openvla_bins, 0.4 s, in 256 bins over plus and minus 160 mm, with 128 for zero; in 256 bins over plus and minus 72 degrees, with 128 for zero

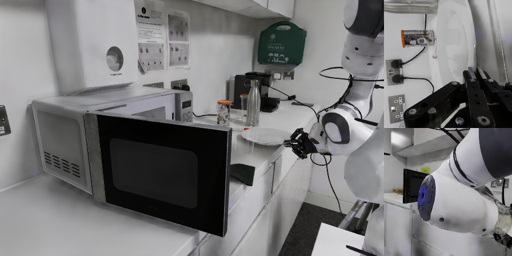R 401 65 1086, -46 5 89, 15 99 2, 5. Camera 395, 0 -96 -29

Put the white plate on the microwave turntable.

131 107 124 129 127 128 0
